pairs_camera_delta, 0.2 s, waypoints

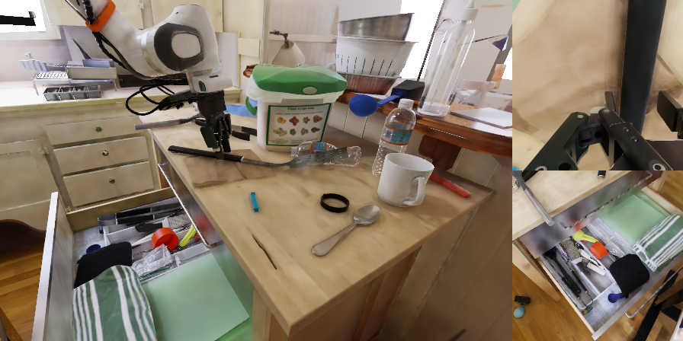R -91 -51 701, 16 90 42, 28 -44 85, 48. Camera 310, 4 -88 -47

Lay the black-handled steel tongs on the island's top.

position x=-7 y=-12 z=-6 rotation rx=-0.1 ry=-0.1 rz=+0.2
